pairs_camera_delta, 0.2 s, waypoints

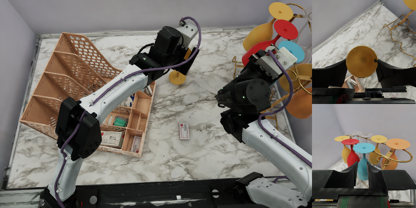R 330 -111 571, 80 -58 16, 60 75 -27, 29. L 93 -180 763, 53 -43 73, 78 57 -24, 84. Camera 797, -1 -40 -92

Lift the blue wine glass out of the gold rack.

R: position x=+0 y=+0 z=+0 grip=+1 | L: position x=+3 y=+9 z=+7 rotation rx=-1.0 ry=+0.1 rz=+0.9 grip=-41
